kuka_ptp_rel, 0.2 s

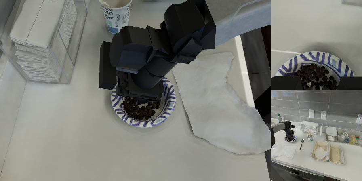R joints 14 150 134 -50 2 6, 543 131 17, 40 6 -91, 13 -99 -1, 19. Camera 549 377 544, 3 -45 -89, -100 -8 1

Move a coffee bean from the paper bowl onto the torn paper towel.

PTP_REL {A1 0.03, A2 -0.23, A3 -0.40, A4 0.32, A5 0.07, A6 0.02}
GRIP(19.5)
